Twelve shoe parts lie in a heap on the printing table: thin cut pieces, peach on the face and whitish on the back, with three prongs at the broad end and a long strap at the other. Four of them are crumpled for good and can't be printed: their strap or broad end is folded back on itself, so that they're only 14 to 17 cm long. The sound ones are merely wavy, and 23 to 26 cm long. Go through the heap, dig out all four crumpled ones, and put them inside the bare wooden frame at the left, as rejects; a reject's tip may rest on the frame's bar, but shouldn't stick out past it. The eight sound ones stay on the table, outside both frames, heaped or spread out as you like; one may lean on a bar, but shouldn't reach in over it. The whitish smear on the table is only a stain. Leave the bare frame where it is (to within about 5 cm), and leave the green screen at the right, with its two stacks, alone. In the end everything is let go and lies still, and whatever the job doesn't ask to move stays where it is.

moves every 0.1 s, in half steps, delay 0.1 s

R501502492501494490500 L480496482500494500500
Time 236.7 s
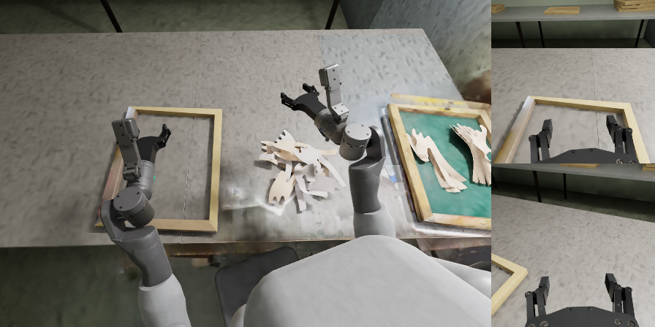C563 R533634376458524587590498544073e587663256 L430637344487523596599498514073e453666216

R503506486502490482500 L461492464500490500500
R508510477503484468495 L443488447500484500500
R507514468504478460495 L433488438500482502500
R509514465504476454493 L430486435500480502500
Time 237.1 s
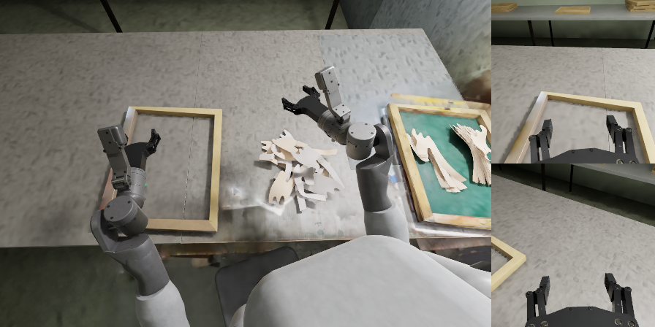C563 R534635371453531583582480554069e599659259 L420635335478523595597498523073e453666213

R509516463504476454495 L428486435498480500500
R509512463506474454494 L430484433500482500500e489500471
R511512465506474452500 L428484433500480502500e485498469
R511512465504474452494 L428486433498480502500
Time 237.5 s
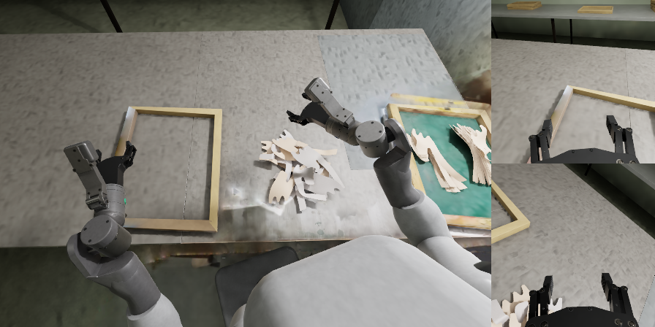C563 R536639363451545575560455566062e617647264 L406632322465524591593499536073e453667208

R509514465504474452495 L430486435500482500500
R511512465506476452494 L428484433500480502500
R509512465506474454500 L430486433498480502500
R509512465506474454494 L430484435500482502500
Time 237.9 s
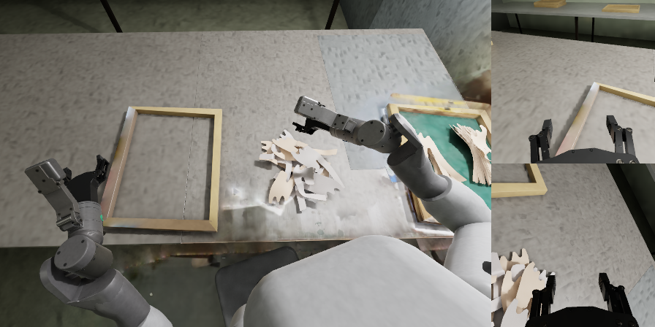C563 R538642356455558567529438573055e630631270 L392629309453524585588500548073e451666204

R511510465506474452495 L430484435500482500500
R509510465504474454493 L430484433500480500500
R509508467504474454500 L432482434500480502500e480492480
R509508467506474454494 L443486445500484502500e476492476
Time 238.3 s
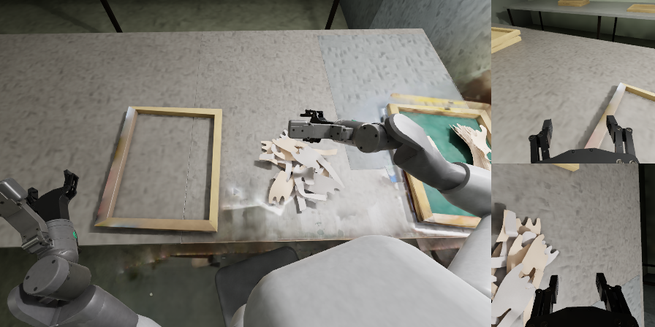C563 R540645348465571561493432573048e635617275 L378626297443524578581499559073e449666202

R507506465506474456500 L452490453498486502500
R507508463501466466500 L474496476498494500500
R505508464496456474500 L491498491
R513512467494456473500
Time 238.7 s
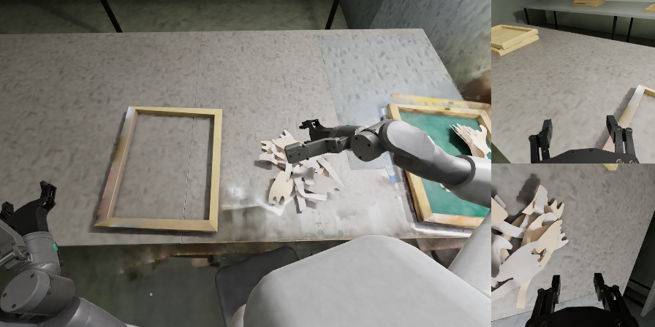C563 R541648340469578554457438566044e635609278 L372625291438524575577500563073e446665199

R513512469496458474500e513468493
R511512467496458476500e508468497 Le489496483
R513512467494458475500 Le488494481
R513512467494456473500 L496504498
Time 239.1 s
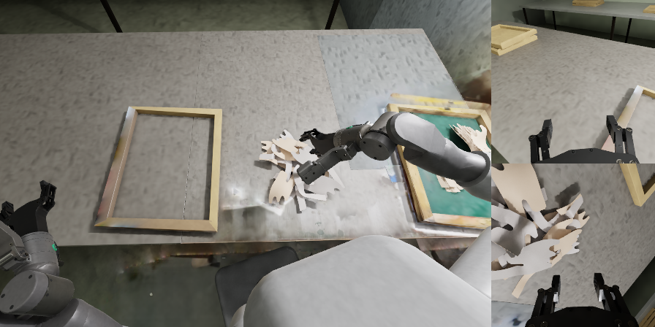C563 R543650333469586540428451549044e637605277 L372625291438524575577500563073e445664198

R511512469494456473500
R507512466494458475500
R507512466494456477500e493476515
R507512465494456475500e494454518 Le486492479
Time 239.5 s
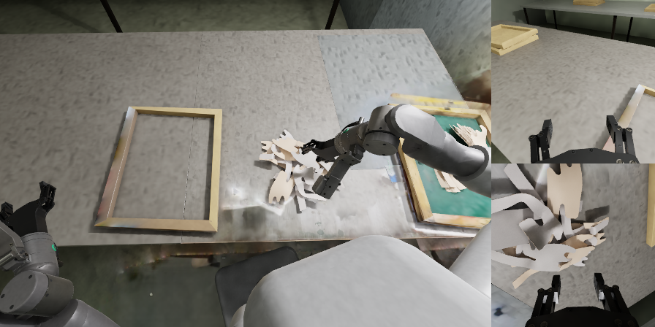C563 R545654325475593526408468523044e635602279 L372625291439524575577500563073e445664197

R513508471496458474500 Le484490474
R511508471496456474500
R511508471496456476500
R511508471496458476500
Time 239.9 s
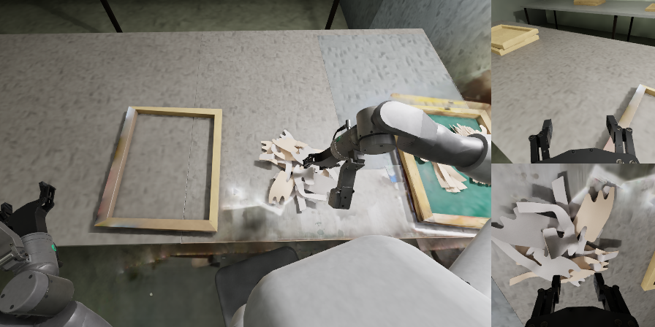C563 R548656317485598516401486493044e633593284 L372625291438524575577501563073e443663194

R510508473496460476500 Le484490478
R508504481498470482500 Le482488472
R505502486499480488500
R503502494501490494500
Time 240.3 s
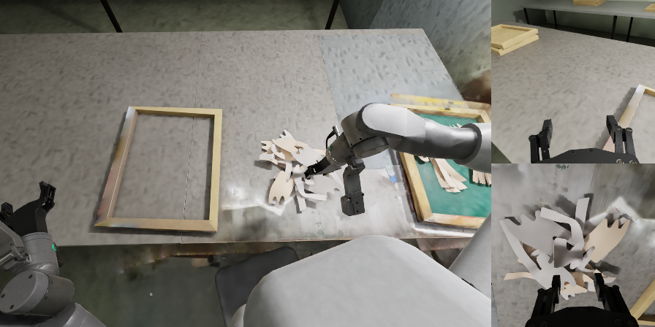C563 R549658313495599512404498472044e629586287 L372625291438524575577501563073e441662192

hold
hold
hold
hold
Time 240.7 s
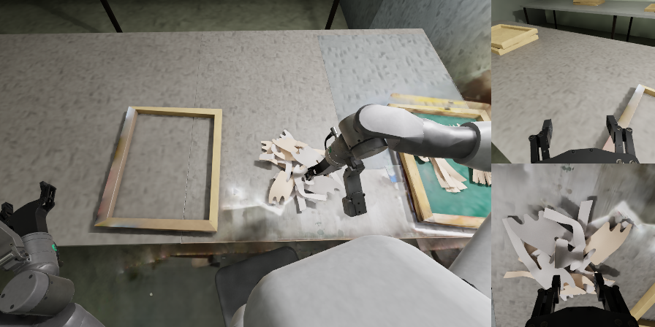C563 R549658312496599512404499471044e629584287 L372625291439524575577500563073e441662192

hold
hold
hold
R506504497498490500500
R513510493498478498500
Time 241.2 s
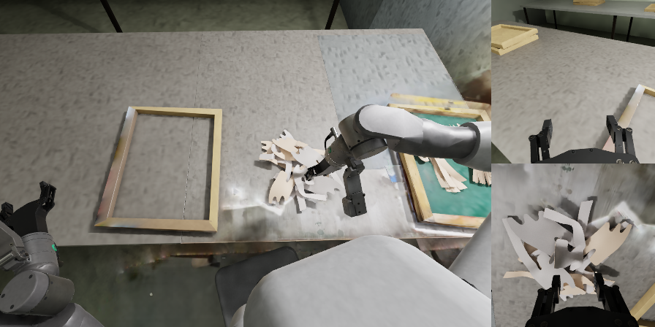C563 R549658312495599511406499467044e629585287 L372625291439524575577500563073e441662191

R521518490496466496500
R525522486494458495500e511490485
R529524487494454495500e511488485
R533522489495450493500
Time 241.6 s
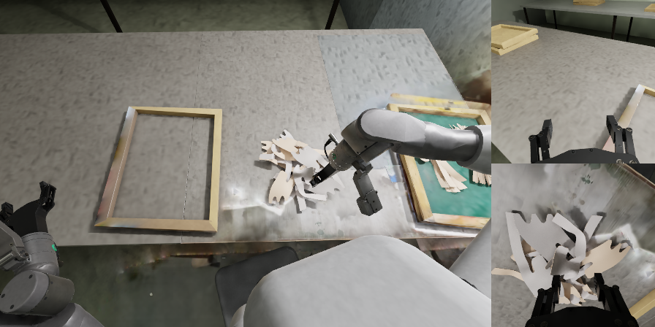C563 R554662310496600507420501440044e631585285 L372625291439524575577500563073e441662191

R531524485495448493500
R531526485495450493500
R528524484492454495500
R529520487495458493500
